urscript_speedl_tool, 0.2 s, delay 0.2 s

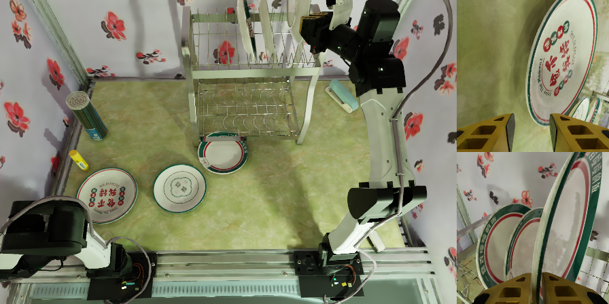R 185 450 627, -57 14 81, 82 6 57, 6. L -438 890 263, 25 66 70, 22 -75 63, 29. Camera 951, 1 86 51, 100 -1 0

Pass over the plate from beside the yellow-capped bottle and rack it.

speedl(in_tool([-0.026, 0.015, 0.020, -0.02, -0.03, 0.06]), a=5) # right
rq_move(255) # right
speedl(in_tool([0.000, 0.000, 0.000, 0.00, 0.00, 0.00]), a=5) # left
rq_move(172) # left
